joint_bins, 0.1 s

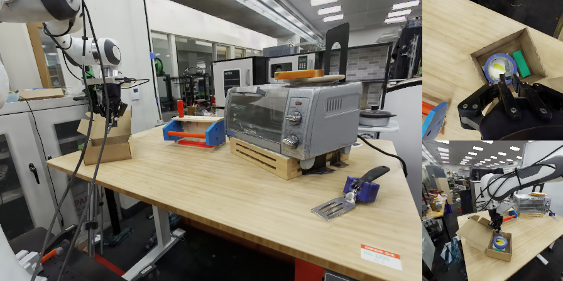R joints 33 43 3 -70 1 97 13, 539 399 133, -27 -11 -96, -36 93 -1, 18. Camera -18 -437 299, 81 51 -28, 51 -85 -7

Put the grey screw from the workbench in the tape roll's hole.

128 128 128 128 128 128 128 0
